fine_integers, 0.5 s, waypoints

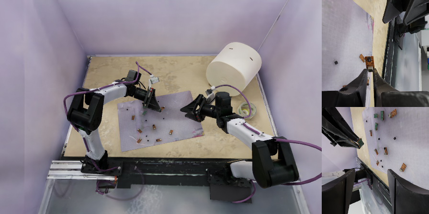R 272 -87 136, 42 80 -43, -6 -45 -89, 53. L 290 46 117, -14 -93 -34, -56 -21 80, 7. Camera -139 -23 915, 48 7 -87, 8 -100 -3
27199,-8731,13555,-20095,3293,-4099,5304,29016,4602,11677,18160,-6576,2672,727

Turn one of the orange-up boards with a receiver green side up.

28940,-5574,16555,-16503,1860,-3834,5352,29150,3008,15877,16107,-1586,2893,0
